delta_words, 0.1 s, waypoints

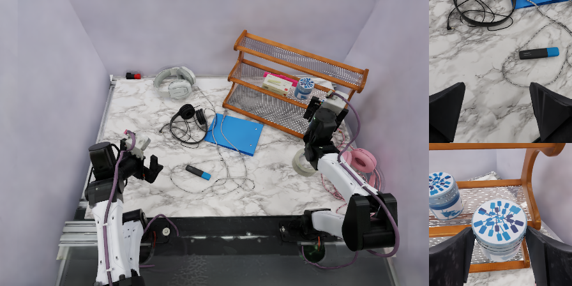R 408 725 553, 52 9 85, 86 -4 -51, 64. L -216 776 372, 48 49 73, 85 -4 -53, 87. Camera 956, 0 87 49, 100 -1 0

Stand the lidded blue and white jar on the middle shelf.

R left 3 up 20 away 7 tipaway 4 ccw 2 tipright 1 close 40 L right 1 tipaway 1 cw 1 open 1
